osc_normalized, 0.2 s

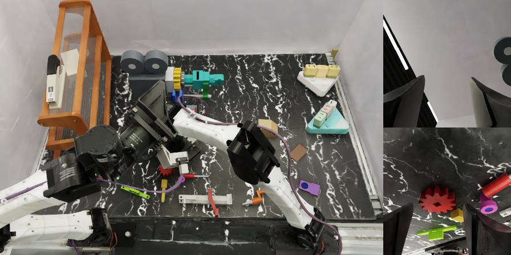R 227 105 32, -1 -2 -100, -72 -69 2, 67. L 209 92 433, 81 -59 -3, 25 38 -89, 58. Camera -172 -4 921, 52 4 -85, 2 -100 -4

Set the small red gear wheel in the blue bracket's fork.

[-0.003, 0.004, -0.036, 0.001, -0.002, -0.006, -0.50, 0.000, 0.000, 0.000, 0.000, 0.000, 0.000, -0.32]
